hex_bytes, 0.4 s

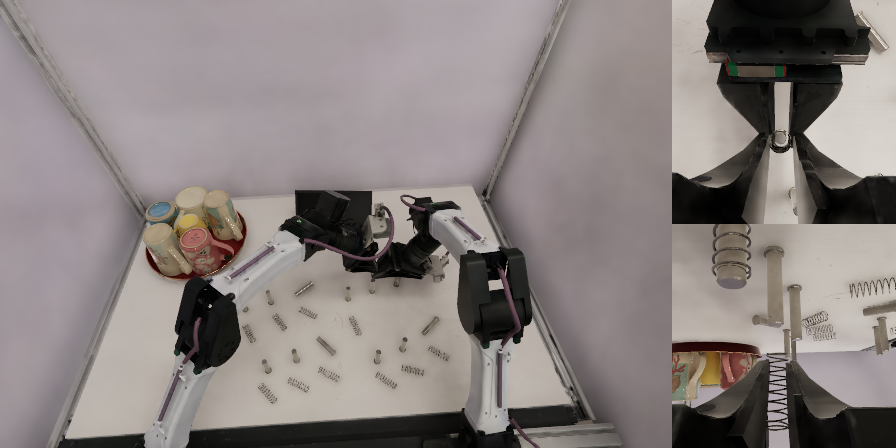R 85 767 505, -49 87 -5, 6 -2 -100, 14. L 72 726 505, 82 57 4, 7 -3 -100, 19. Camera 859, -2 75 66, 100 3 0

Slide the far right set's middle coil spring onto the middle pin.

801805803800800800FFF7EF7F58108157FC7F1D8F
